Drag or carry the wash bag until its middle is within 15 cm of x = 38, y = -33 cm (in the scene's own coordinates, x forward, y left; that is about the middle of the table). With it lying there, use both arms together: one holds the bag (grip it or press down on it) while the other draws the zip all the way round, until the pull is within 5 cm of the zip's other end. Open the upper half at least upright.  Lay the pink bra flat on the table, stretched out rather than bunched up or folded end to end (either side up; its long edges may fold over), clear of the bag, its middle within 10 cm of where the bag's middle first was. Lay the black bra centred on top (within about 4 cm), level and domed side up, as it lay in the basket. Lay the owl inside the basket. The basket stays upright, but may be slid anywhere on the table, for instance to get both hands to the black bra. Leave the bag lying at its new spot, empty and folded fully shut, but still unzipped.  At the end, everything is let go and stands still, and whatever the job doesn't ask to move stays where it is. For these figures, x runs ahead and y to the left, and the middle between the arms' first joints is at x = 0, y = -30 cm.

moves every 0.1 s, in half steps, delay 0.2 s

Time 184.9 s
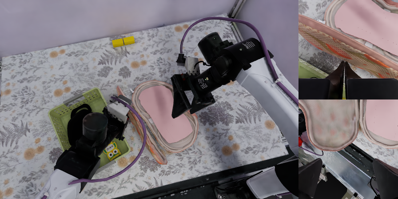C570 R522642294444581481573559534087 L479661296545553572585499447000

R511536538513488441500
R511536536513490441500
R512536532513490441500
R514536526512492443500
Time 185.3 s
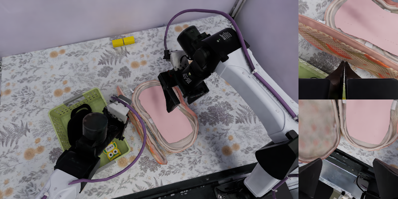C570 R520646301465593488581536545087 L479661296545553572585499447000

R515536520513494450500
R516534517516496454500
R509550513508498461500
R498564514502498468500
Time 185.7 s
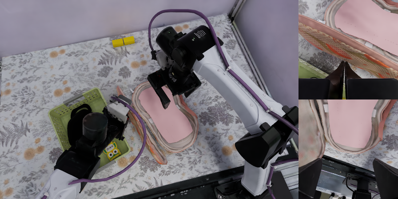C570 R519651306485599496584514553087 L479661296545553572585499447000

R488584507498500477500
R482596499496500483500
R481586493499502489500
R481578493500502492500
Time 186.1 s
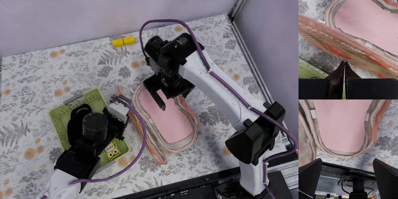C570 R518659307498600498584503554087 L479661296545553572585499447000

R486554498500502494500
R493536502500502494500
R499524504500502494500
R504522499498502491500
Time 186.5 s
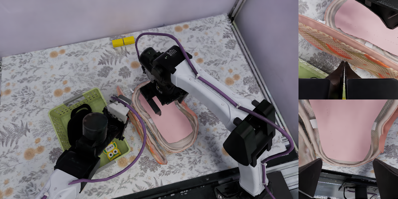C570 R515667305499600499584502554087 L479661296545553572585499447000

R507522498496500491500
R507520496494500490500
R508516494496500493500
R506506493
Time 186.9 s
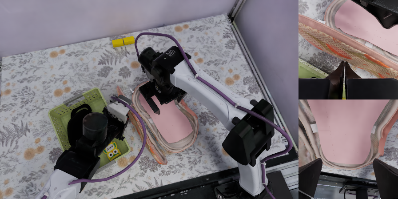C570 R514669306499600500584501554087 L479661296545553572585499447000

R503494495
R503492495
R503492497
R502492499
